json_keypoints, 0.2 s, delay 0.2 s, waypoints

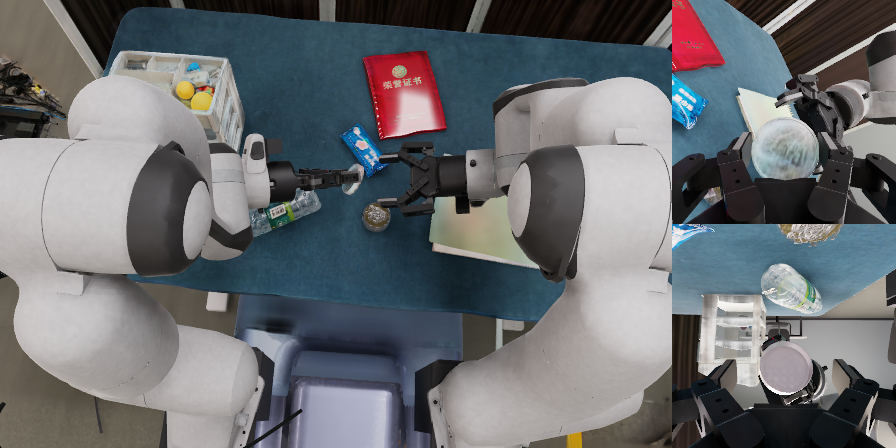R 377 -44 155, -1 96 -28, -100 -1 0, 80. L 378 25 163, 27 -93 -25, -43 -35 83, 56. Camera -48 15 1077, 34 2 -94, 7 -100 0
{"right": {"points": [378.6, -159.3, 188.3, 427.4, -43.5, 155.0, 327.6, -44.6, 154.8]}, "left": {"points": [345.5, 136.0, 193.5, 362.1, 11.3, 194.6, 394.3, 38.0, 131.5]}}

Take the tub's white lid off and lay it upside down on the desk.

{"right": {"points": [386.0, -149.1, 197.1, 434.6, -29.9, 179.1, 334.7, -31.0, 179.2]}, "left": {"points": [339.9, 146.3, 196.0, 379.2, 31.5, 199.2, 387.6, 39.1, 165.2]}}
